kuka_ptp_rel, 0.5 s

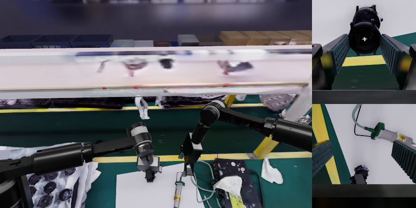R joints -19 67 -72 84 72 136, 457 -127 125, -5 17 -98, -100 -4 4, 83. L joints 27 91 -63 129 -72 -67, 464 28 71, 26 -2 -96, 7 100 -1, 43. Torso joints 351. Base. Camera 105 -2 840, 76 0 -65, 0 -100 0

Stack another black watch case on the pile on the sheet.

R: GRIP(84.4)
L: PTP_REL {A1 1.00, A2 -0.01, A3 0.44, A4 1.11, A5 0.41, A6 -0.03}
L: GRIP(30.0)
